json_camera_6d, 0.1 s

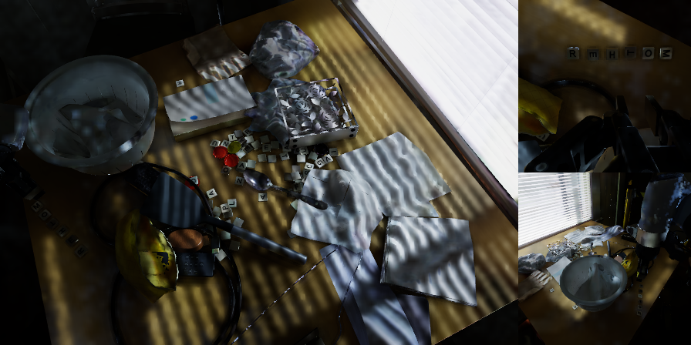R -402 29 698, 3 46 89, -77 -56 31, 24. Camera 768, -3 -46 -89
{"arm": {"position": [-0.402, 0.029, 0.698], "rotation": [-0.640, 0.691, -0.336, -0.768, -0.560, 0.311], "gripper": 0.024}}

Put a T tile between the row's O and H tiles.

{"done": true}
